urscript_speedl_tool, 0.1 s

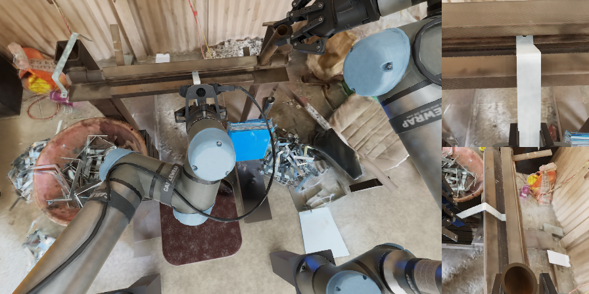R 150 355 394, -68 69 23, -6 -36 93, 31. L -29 550 323, -11 68 72, 99 1 14, 18. Camera 1286, 6 94 34, 100 -6 0

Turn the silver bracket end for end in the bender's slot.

speedl(in_tool([0.002, 0.031, 0.002, 0.12, -0.03, 0.14]), a=5) # right
rq_move(163) # right
speedl(in_tool([0.002, 0.001, -0.028, 0.03, -0.22, -0.03]), a=5) # left
rq_move(254) # left
